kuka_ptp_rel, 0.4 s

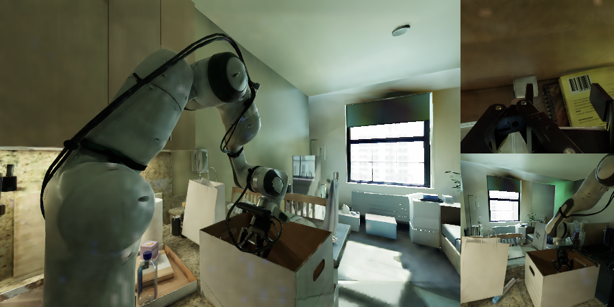R joints -7 28 4 -116 6 112 8, 442 2 178, -54 16 -82, 26 97 1, 63. Camera -105 -336 541, 80 59 1, 59 -80 -1

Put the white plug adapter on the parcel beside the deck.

PTP_REL {A1 -0.59, A2 4.90, A3 -0.92, A4 1.29, A5 -2.27, A6 2.49, A7 -2.79}
GRIP(63.7)
